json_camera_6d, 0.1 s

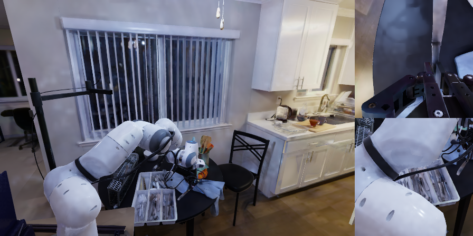R 95 479 1206, 1 96 30, -76 -18 62, 11. Camera 926, 0 -96 -29
{"arm": {"position": [0.095, 0.479, 1.206], "rotation": [-0.646, 0.234, -0.727, -0.763, -0.182, 0.620], "gripper": 0.011}}

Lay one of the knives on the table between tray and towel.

{"arm": {"position": [0.112, 0.518, 1.224], "rotation": [-0.704, 0.203, -0.680, -0.710, -0.206, 0.674], "gripper": 0.000}}
